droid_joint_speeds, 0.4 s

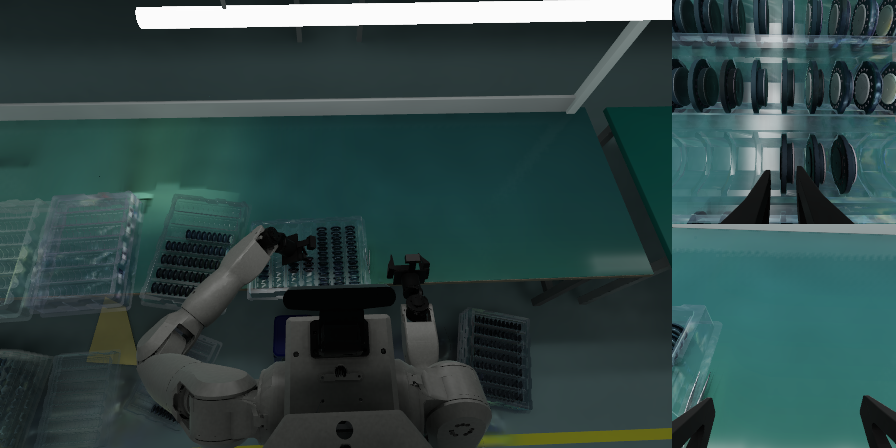R joints 30 -4 -3 125 -3 -27 1, 455 -247 129, 93 1 -37, 2 -100 3, 89. L joints 22 41 -44 -98 -5 31 63, 496 99 49, 1 -53 -85, -100 -4 1, 16. Camera -17 19 1361, 44 -2 -90, -2 -100 2

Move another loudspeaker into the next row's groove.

[0.00, 0.00, 0.00, 0.00, 0.00, 0.00, 0.00, 0.01, -0.01, 0.00, 0.00, -0.01, 0.00, 0.00, -0.01, 0.87]
